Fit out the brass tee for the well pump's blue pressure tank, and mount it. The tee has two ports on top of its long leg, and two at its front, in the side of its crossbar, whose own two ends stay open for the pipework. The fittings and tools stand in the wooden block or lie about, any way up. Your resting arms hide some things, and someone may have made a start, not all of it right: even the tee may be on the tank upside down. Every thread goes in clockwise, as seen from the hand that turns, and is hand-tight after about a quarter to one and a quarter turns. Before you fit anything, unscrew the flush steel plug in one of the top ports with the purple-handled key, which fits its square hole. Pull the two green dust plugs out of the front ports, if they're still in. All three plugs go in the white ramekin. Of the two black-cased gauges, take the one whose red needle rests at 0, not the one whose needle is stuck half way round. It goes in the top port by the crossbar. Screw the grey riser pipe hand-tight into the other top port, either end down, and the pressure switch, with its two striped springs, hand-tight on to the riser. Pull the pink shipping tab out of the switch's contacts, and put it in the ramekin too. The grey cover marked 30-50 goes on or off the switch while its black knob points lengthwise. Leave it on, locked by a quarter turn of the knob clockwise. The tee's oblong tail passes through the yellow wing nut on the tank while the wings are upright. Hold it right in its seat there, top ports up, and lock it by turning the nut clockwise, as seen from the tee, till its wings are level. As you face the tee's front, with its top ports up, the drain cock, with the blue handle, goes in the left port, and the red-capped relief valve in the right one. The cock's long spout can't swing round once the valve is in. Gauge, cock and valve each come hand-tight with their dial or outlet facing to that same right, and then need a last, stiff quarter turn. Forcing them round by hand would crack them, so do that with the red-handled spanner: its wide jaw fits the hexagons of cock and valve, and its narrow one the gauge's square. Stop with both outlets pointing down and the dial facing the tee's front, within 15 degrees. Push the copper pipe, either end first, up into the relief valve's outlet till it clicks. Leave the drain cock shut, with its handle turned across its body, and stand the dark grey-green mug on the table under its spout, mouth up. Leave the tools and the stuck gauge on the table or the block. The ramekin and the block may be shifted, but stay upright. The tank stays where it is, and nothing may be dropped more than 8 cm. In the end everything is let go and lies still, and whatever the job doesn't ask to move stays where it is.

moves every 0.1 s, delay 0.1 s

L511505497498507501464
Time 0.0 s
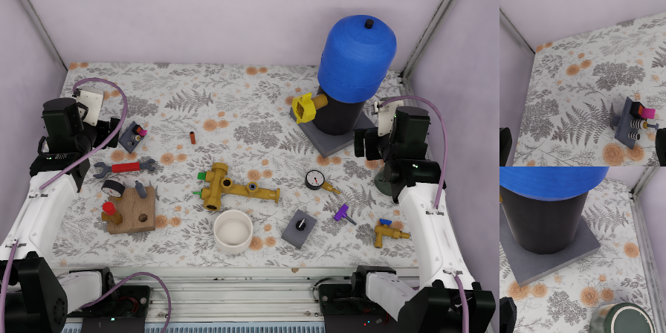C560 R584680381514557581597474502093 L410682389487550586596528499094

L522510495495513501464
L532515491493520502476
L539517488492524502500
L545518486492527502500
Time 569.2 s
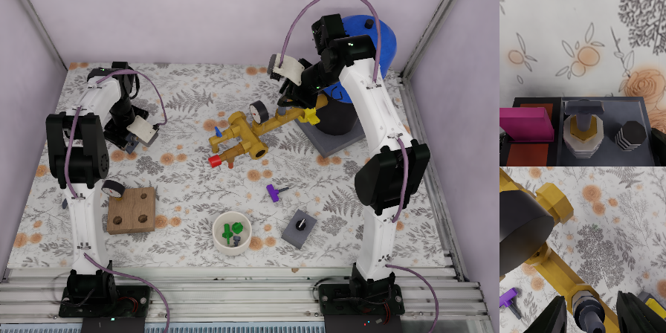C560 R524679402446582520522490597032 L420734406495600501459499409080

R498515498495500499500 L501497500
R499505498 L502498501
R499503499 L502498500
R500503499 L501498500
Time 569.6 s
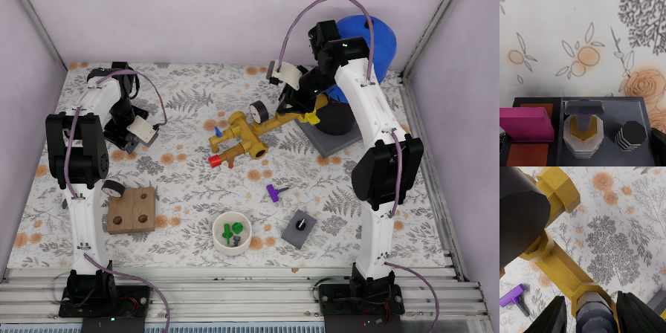C560 R524684401446583515521496598032 L420733406495600501459499409080

L501498500
L501498500
L502498501
R500497502 L502498500
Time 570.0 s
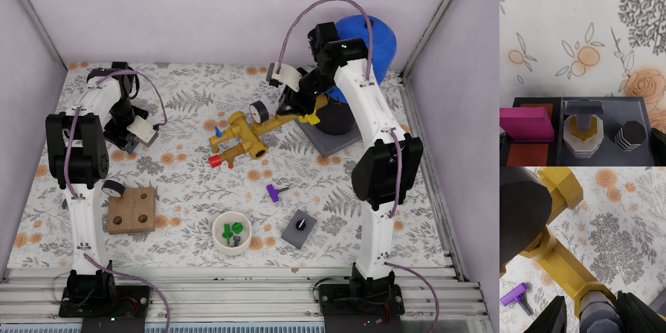C560 R524685401447584514521498598032 L420733406495600502459499409080

R500497502 L501498500
R501497502 L501498500
R501497502 L501498500
R501497502 L501498500
R500498502 L500498500
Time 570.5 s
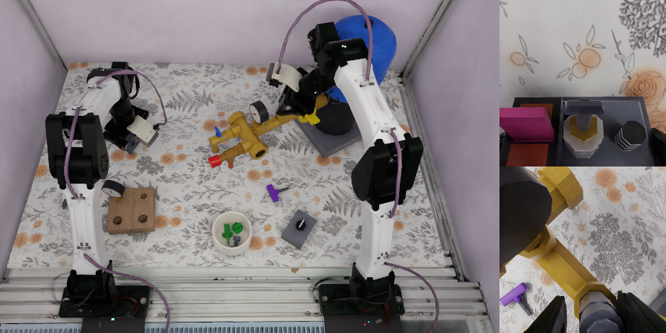C560 R524685401447584514521497598032 L420733406496600502459500409080

R500498501 L499498500
R500498501 L499498500
R501498501
R501498500
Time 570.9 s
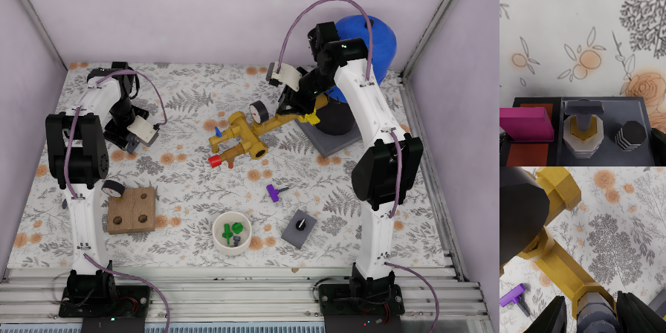C560 R524685401447583514521497598032 L420733406496600502459500409080

R501498500
R501499500 L502493498499499500490
R501500500 L505487495498497498490
R501500500500500500468 L512478495500494495490
R501500500500500500468 L518469499503490491490
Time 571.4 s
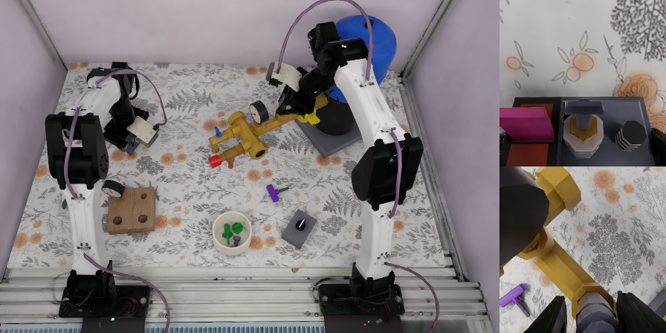C560 R524685401447583515522497598026 L420733404497600499459498409080

R501501499500500500481 L526460502506485488490
R500500499500500500481 L532456502507482485490
R500501499500500500481 L528467502506486487490
R500500500 L530470500505485486490
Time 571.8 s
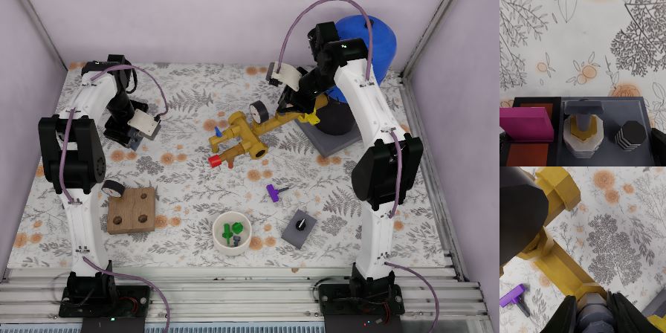C560 R524685401447583515522497598020 L425723403506600504470505405080

R500500501 L532472497504483485490
L527481496502485487490
R500500505501502500490 L530478494502484485490
R500501509502504500490 L533475495503483483490
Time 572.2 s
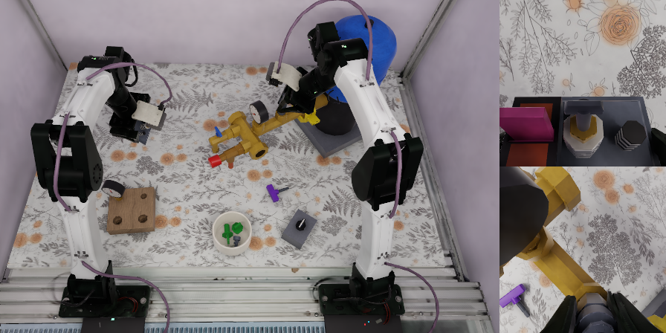C560 R524685401447583515522497598020 L432713402516598510483513402080

R500501509502504500490 L527482497503485486490
R499500511503509501490 L531477499504484484490
R498500512503514501490 L534473501506482483490
R499500512504513500490 L529480503504485485490
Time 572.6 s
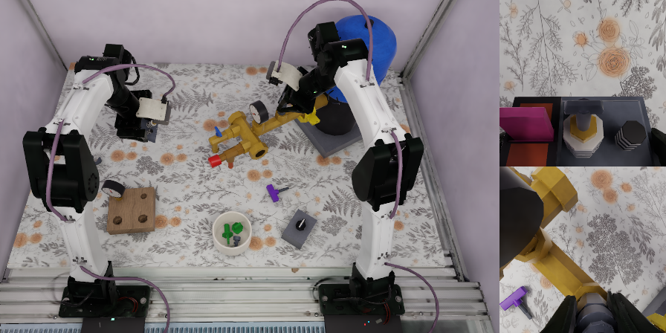C560 R524685402447583516526498596020 L439706398525596515498516401080

R500500512503518500490 L531476503505484484490
R500500511503521499490 L533472504506483482490
R501500511503519499490 L528480505505485485490
R501501510502521499490 L531474503505484483490
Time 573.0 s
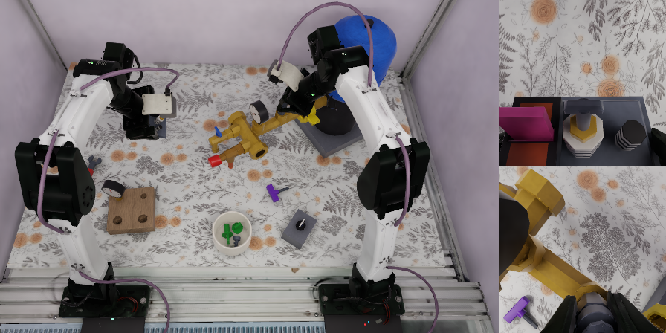C560 R524685402449583524541498591020 L446698396533592522514519403080

R502501509501523500490 L534470505506482482490
R502501509502520500490 L528478506505485484490
R503502508501522499490 L531474506506484483490
R504502507500524499490 L532469507507483482490
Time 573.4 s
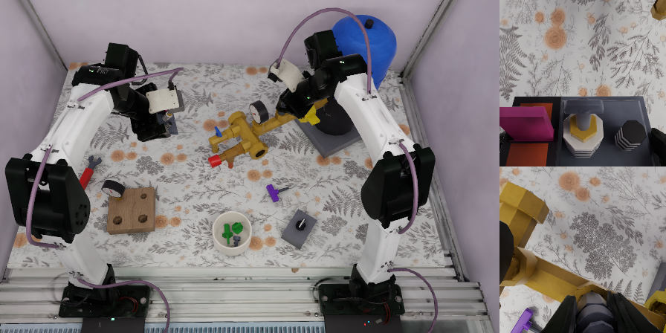C560 R524685402454583532556499583020 L453690393540586531529520406080

R504502507501520499490 L527477508506485484490
R505503506500523500490 L530471507507484483490
R505503505500525500490 L532467507507482481490
R505503505500521500490 L526475510506485484490
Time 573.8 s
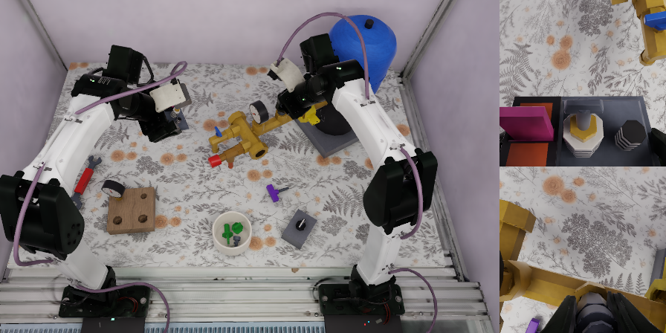C560 R525685402460583540570499572020 L459683390545580540544519412080

R505504504499523499490 L529471508507484484490
R506504503499525499490 L528469508508482484490
R506504502499521499490 L522477510506485487490
R507505502499524500490 L526471509508483485490
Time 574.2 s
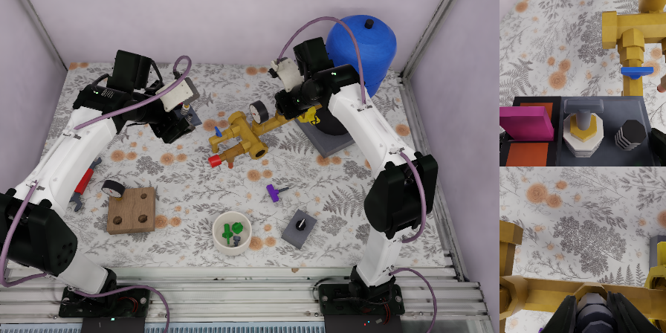C560 R525685402468583546582500557020 L467676386549573547556515418080

R507505501498525500490 L524467513509480484490
R507505500498522499490 L521473514508481486490
R506505500498521500490 L522471512508483486490
R506505499498520500490 L520472514508485486490
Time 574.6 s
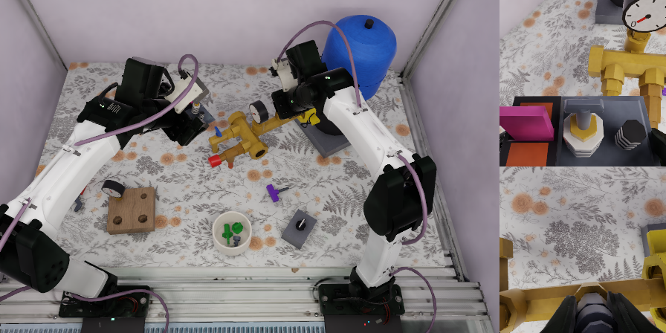C560 R525685402476583551590499543020 L474670383550567555567511426080

R505505499498519500490 L518475514508485487490
R505505498498517500490 L518478513508487489490
R504505498498515500490 L516480513508490490490
R503505498498512500490 L513481513507492491490
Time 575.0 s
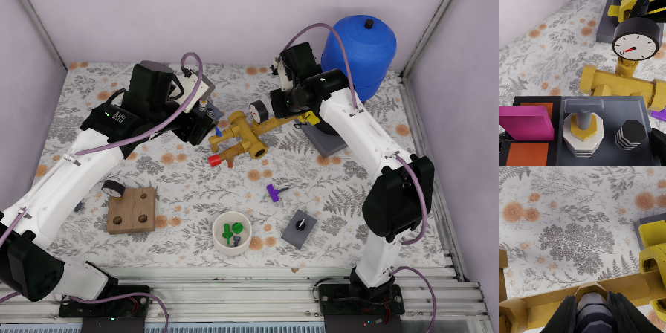C560 R525685402482583553594499533020 L479665382550562561573507432080

R502505498498511500490 L512483513507493492490
R502505498497509500490 L512484513507494493490
R501505498497509500490 L513484512507495494490
R500505498497508500490 L513484512507496494490
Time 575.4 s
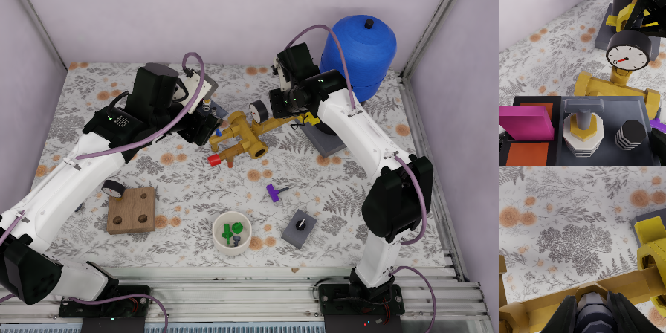C560 R526685402484582555596500528020 L481663380550560562576505435080

R500505498498508500490 L512484512507496494490
R500505498497507500490 L510484513508496494490
R500505498497506500490 L509484514508496494490
R500505498497505500490 L507485515508496494490
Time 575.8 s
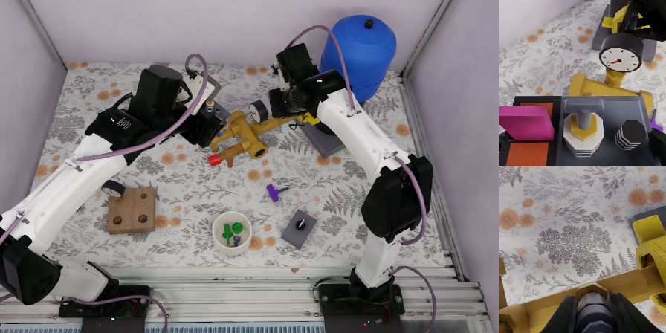C560 R526685402486582555597500526020 L482663379551559563576504435080

R500505498497505500490 L507487516507496495490
R500505498497505500490 L507489516507496495490
R500504498497504500490 L507489516507497495490
R500505498497502500490 L507490515506497496490
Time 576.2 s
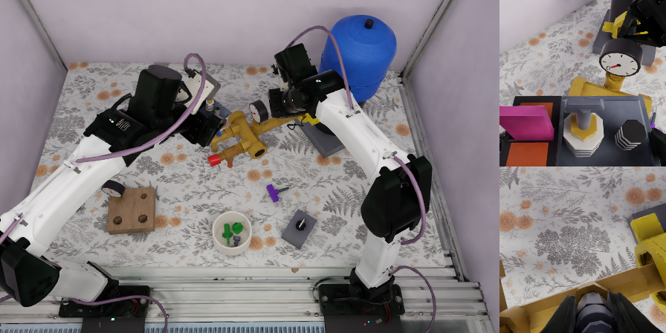C560 R526685402488582555597500522020 L482662380551558564577504436080

R500504498 L507492513505498497490
R500504498 L506495511504499498490
R499504498 L505497508
R499504498 L503498505
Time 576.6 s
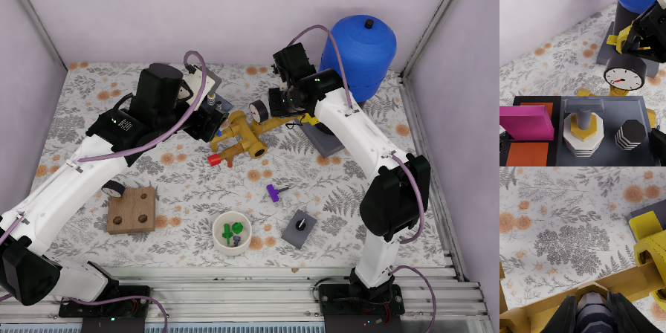C560 R526685402489583555598500521020 L483660382551554568578505438080

R499503499 L501498502
R500503499 L500499500
R500503499 L500499500
R500503499
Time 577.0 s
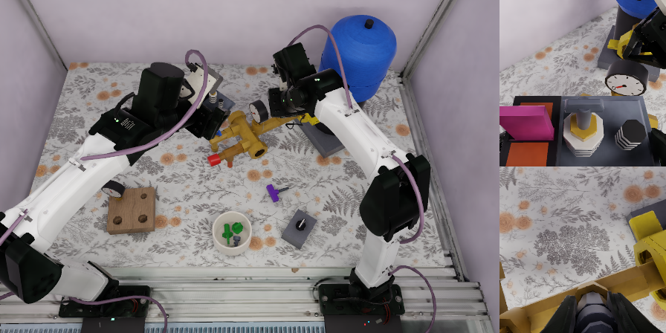C560 R526685402489583555598500521020 L484659383551552568578505438080

R500503499
R500503500
R500503499
R500503499
R500503500
R500503500
R500503500500500500514
R500503500500500500512
R500503500500500500512
R499498503503498499500
R499491506505497499500
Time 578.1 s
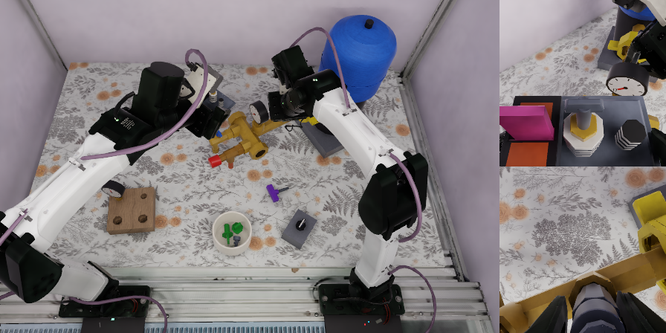C560 R526689400489586550598501518031 L484659383551552568578505438080

R499489506506497500500
R497489506506489500500
R495489505506481500500
R495489503505475500500
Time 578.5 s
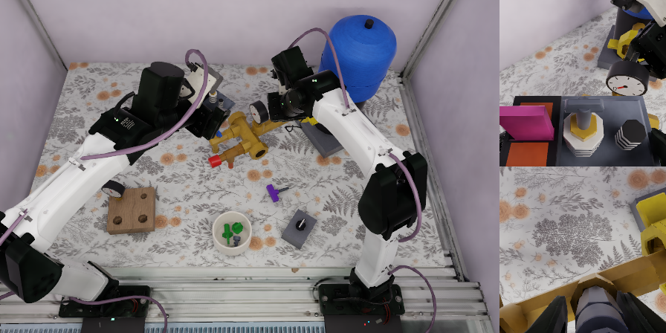C560 R525689401488586550597500523031 L484659383551553568578505438080

R496488500504471500500
R497488498503469501500
R498488496503468501500
R498488494503467501500
